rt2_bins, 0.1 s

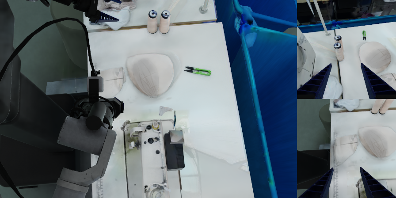R 256 -41 152, 3 62 -78, 100 -4 0, 62. L 318 263 175, 87 -16 -46, -18 -98 0, 68. Camera 370 -319 1057, 3 28 -96, 100 -9 0

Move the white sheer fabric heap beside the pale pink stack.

1 128 128 128 128 128 128 101 128 128 128 128 128 128 87
